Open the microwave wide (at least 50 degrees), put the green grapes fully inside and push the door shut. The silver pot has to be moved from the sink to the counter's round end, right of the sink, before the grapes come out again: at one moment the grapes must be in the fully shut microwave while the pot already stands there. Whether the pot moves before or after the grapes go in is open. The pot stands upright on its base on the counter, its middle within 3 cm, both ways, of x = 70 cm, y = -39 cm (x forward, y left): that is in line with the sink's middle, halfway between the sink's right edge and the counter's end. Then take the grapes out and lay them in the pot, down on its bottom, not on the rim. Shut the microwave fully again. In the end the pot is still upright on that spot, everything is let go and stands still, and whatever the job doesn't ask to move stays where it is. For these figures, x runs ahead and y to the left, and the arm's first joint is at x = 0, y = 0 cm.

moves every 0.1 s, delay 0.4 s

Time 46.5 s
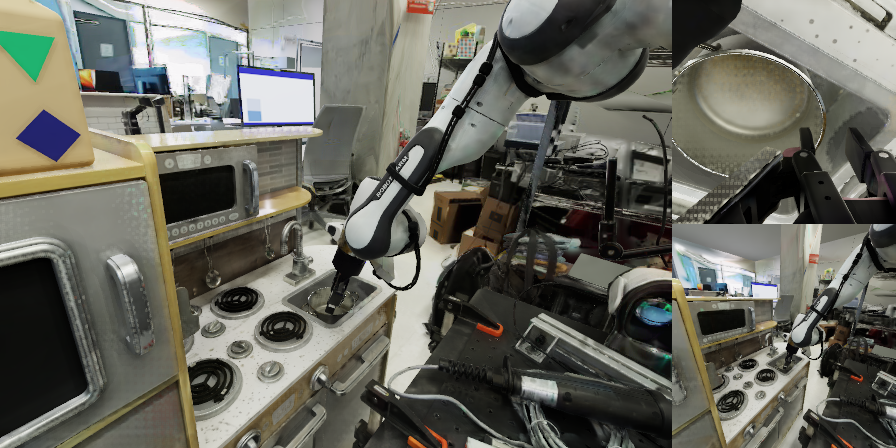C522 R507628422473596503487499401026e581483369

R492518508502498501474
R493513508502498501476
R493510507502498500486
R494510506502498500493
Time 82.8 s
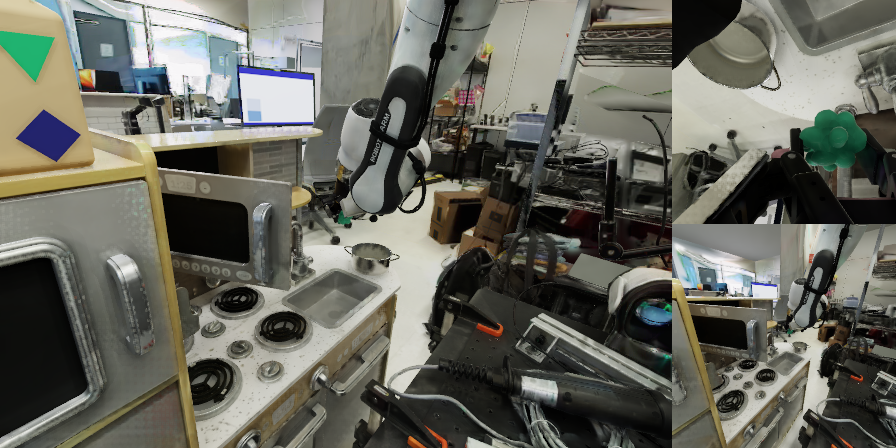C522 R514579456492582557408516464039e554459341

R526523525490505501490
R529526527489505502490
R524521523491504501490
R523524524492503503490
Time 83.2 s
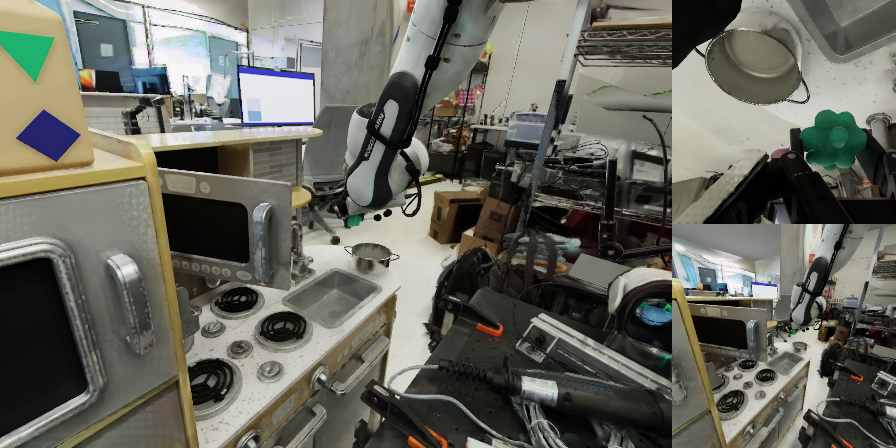C522 R521584463498585552405514472039e558463348

R520527522493503504490
R519529520492502504490
R519527519493502504490
R515525516494501503490
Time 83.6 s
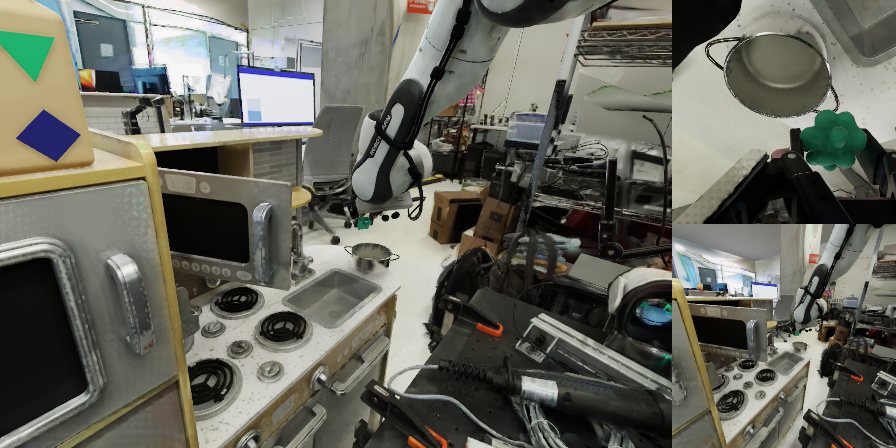C522 R528589470498588547403511477039e563467355

R511522513495501503490
R507519509495500502490
R504516506496500501490
R503514504496499501490
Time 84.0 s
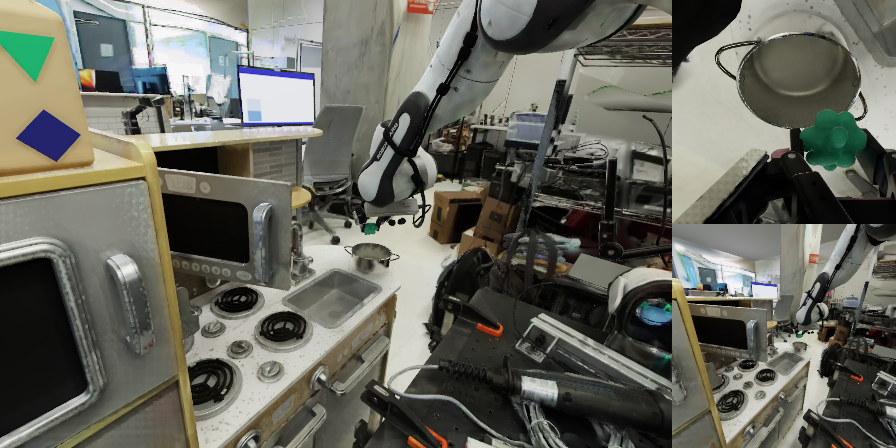C522 R535596477496590543402505480039e570474362

R503512503496499501490
R504511502496499501490
R506511503496500501490
R506510502496500501490
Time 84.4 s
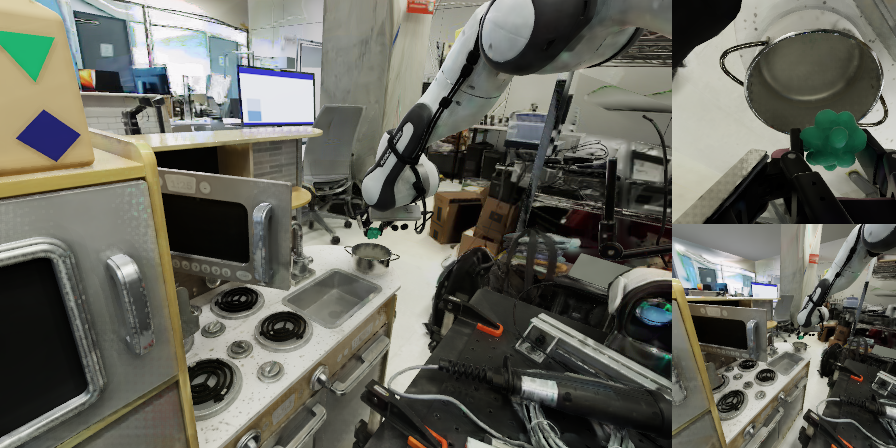C522 R538601481494591542402502481039e573479366

R505508501496499500490
R503506499496499500490
R502504498496499500490
R502503497496499500490
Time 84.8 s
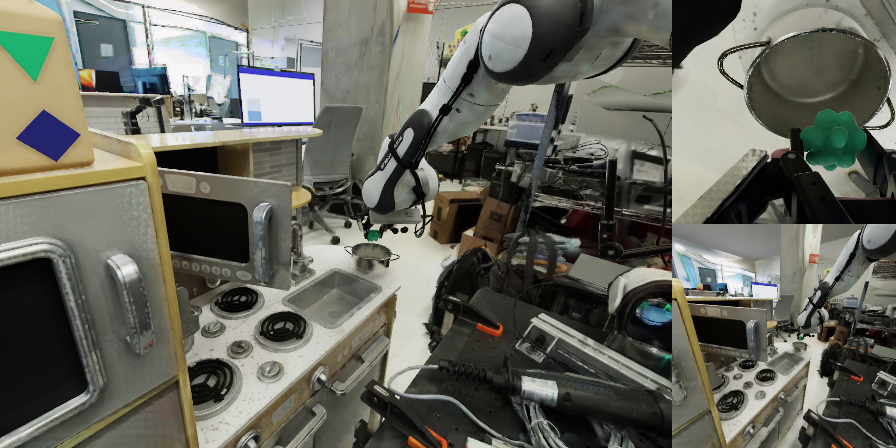C522 R538603482493591542402501482039e575482367

R502503497496499499490
R503503497496499499490
R502502498497499499490
R501501498
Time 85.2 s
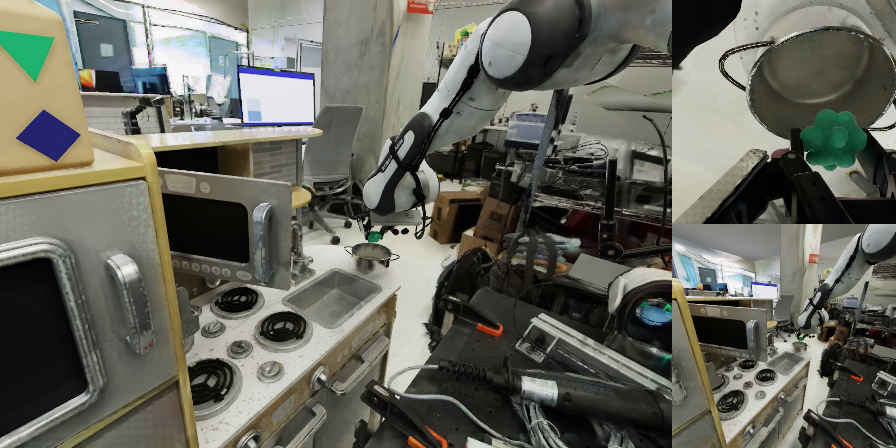C522 R539605483492591542402500482039e575483367

hold
hold
hold
hold
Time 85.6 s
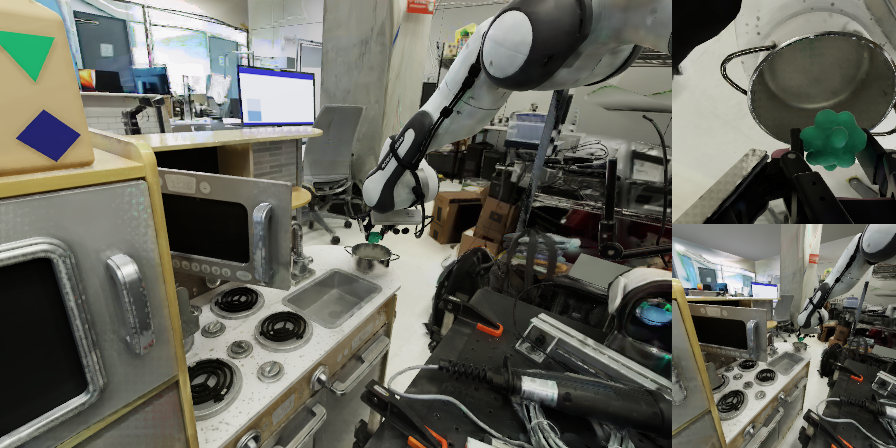C522 R539605483493592539402500481039e576484368

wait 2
R500510501
R499521502
R498529504
R497534506
R497526507
R497523508
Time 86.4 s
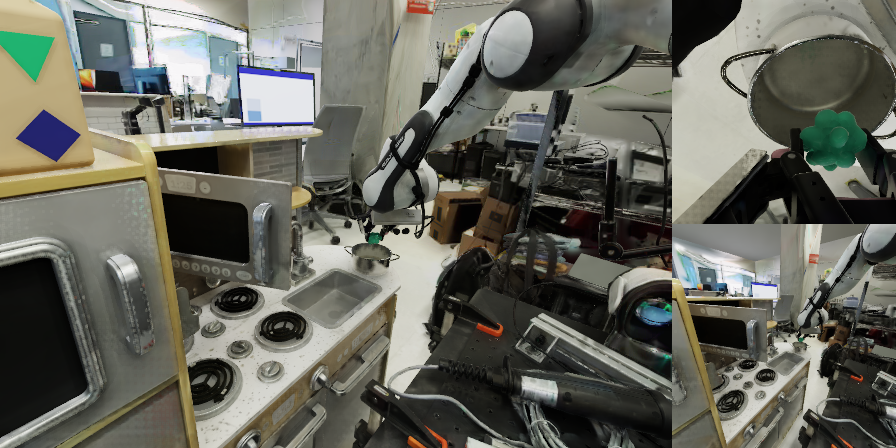C522 R539606482493592538402500481040e576484368

R498518509
R498514508
R499513508
R499512507
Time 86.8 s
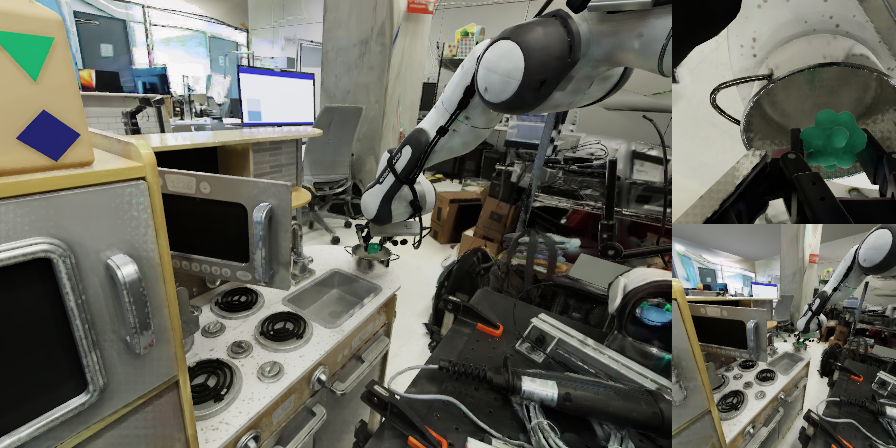C522 R539615482493592537402500480040e576491368

R499511507
R499509506
R498509506
R498509506
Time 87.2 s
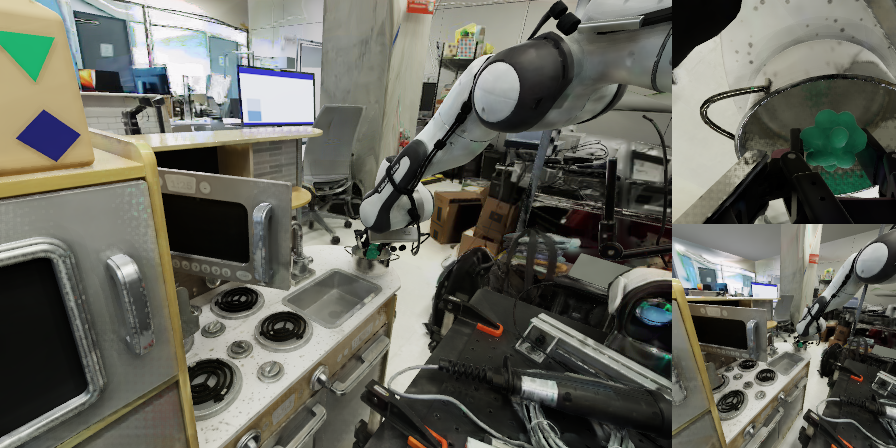C522 R538619483493592538402500480040e576497369

R498508506
R499507506
R499505505
R499503504501501501514
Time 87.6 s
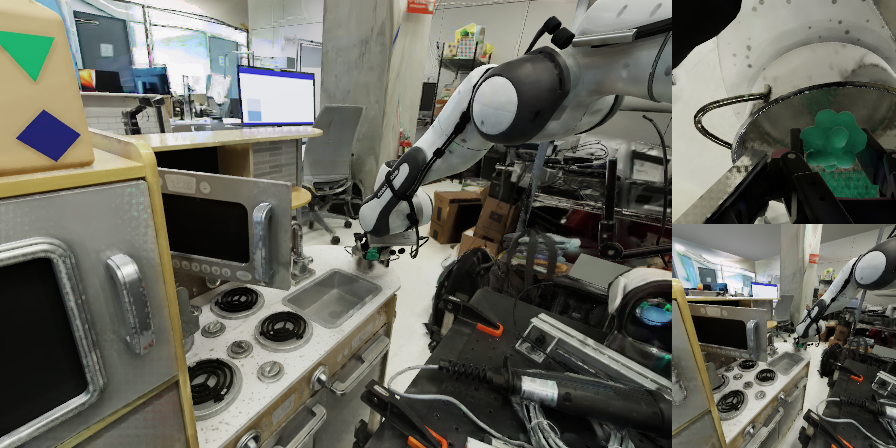C522 R538622484493592538402500480040e576500369

R499502504500501501510
R499501503500501501510
R500501502500501501505
hold
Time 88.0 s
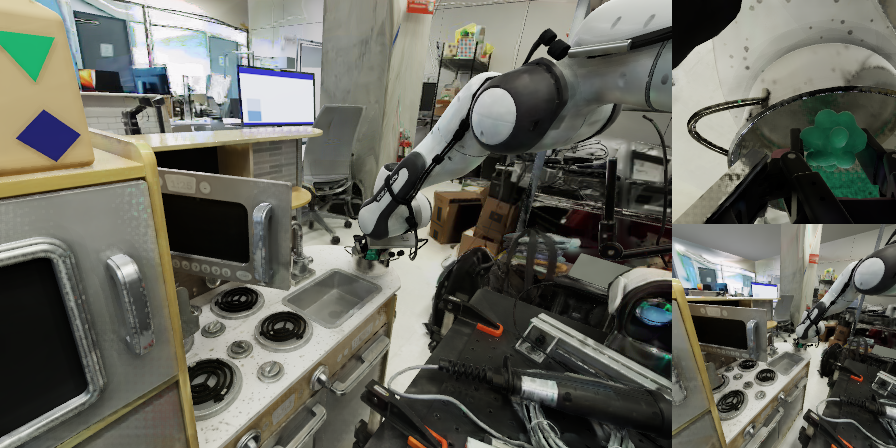C522 R538624484493592538402500480040e577504369

hold
hold
hold
hold
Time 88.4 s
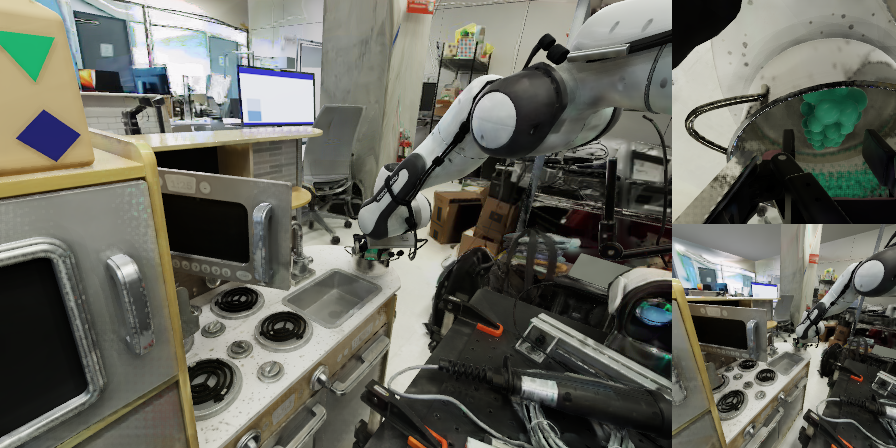C522 R538624485492592538402500481050e577505369

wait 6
R500483497
R501466495
R498446486500499499500
R496430476499497499500
R488428457498494498500
R482431440497492497500
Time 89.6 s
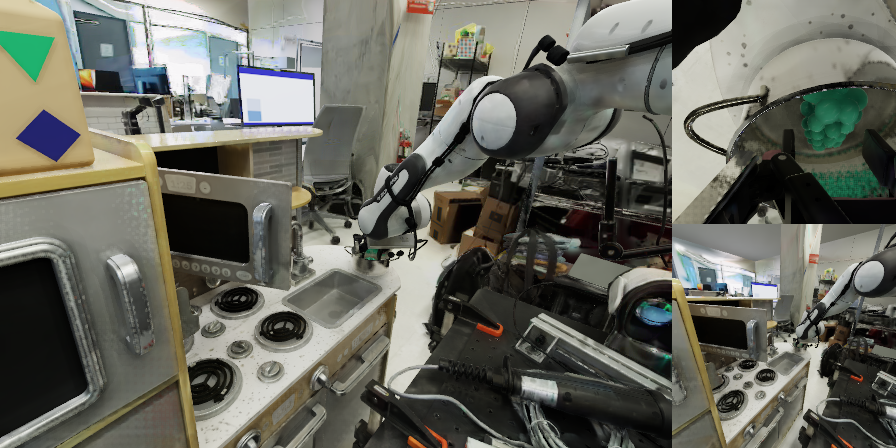C522 R538623486492592538402499481050e577503369

R488452444497492497500
R488457437497491497500
R488458435497490497500
R485455430498489497500
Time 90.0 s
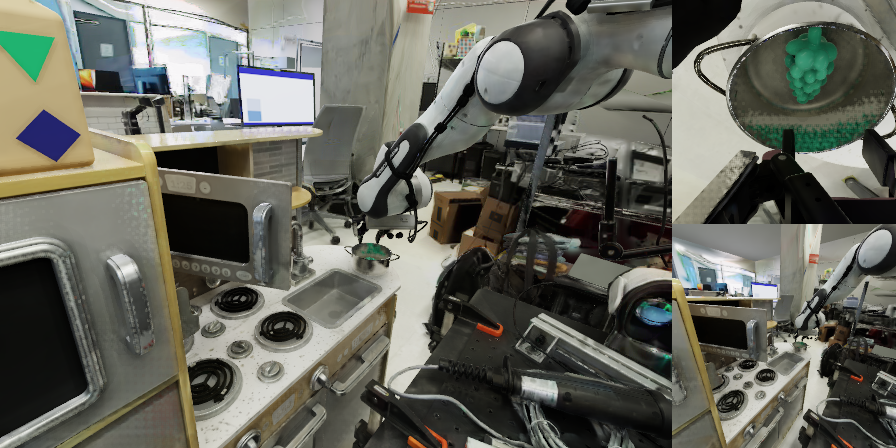C522 R534607484491592539402498480050e576489368

R482450426499488497500
R489460441499490497462
R490459439500490498462
R491458438500490498465
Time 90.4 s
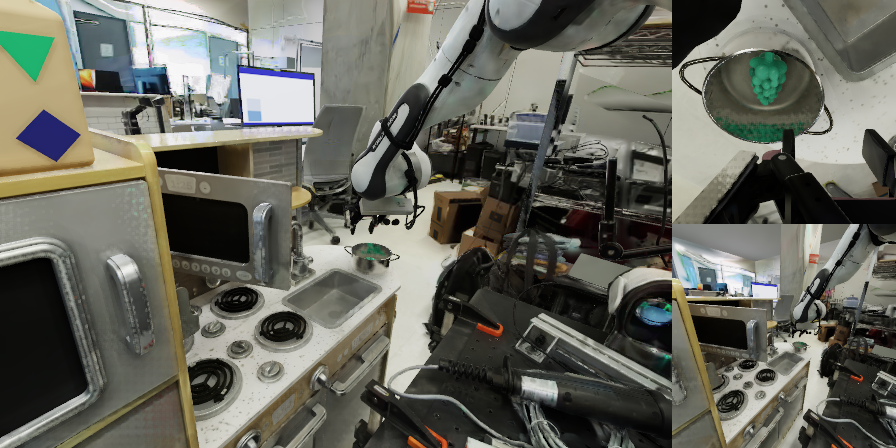C522 R527595471489593536403498474050e573471362

R487454433501489499462
R483450428501489499472
R482448425501489499482
R491460442501492499491
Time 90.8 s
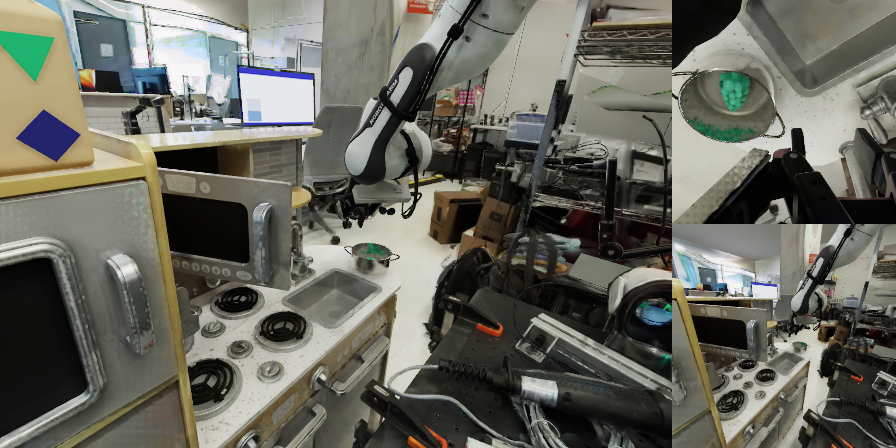C522 R519585456487593533406499467033e571456354

R493461443501492500500
R494461442502492500500
R490458436502491500500
R485453429502491501500
